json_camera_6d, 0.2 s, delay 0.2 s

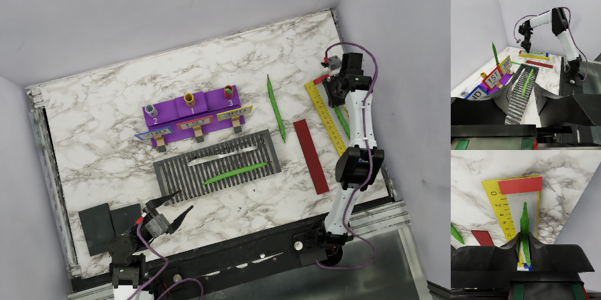R 378 -171 1330, -6 -7 100, 94 -35 3, 17. L -114 140 1036, 79 -61 7, 62 78 -9, 49. Camera 1342, 0 -11 -99
{"right": {"position": [0.378, -0.171, 1.330], "rotation": [-0.343, -0.935, -0.091, 0.937, -0.347, 0.032], "gripper": 0.017}, "left": {"position": [-0.114, 0.140, 1.036], "rotation": [-0.001, -0.116, -0.993, 0.618, 0.781, -0.092], "gripper": 0.049}}

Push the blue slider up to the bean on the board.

{"right": {"position": [0.378, -0.168, 1.336], "rotation": [-0.343, -0.936, -0.083, 0.937, -0.347, 0.035], "gripper": 0.032}, "left": {"position": [-0.114, 0.140, 1.036], "rotation": [-0.002, -0.118, -0.993, 0.618, 0.781, -0.094], "gripper": 0.050}}
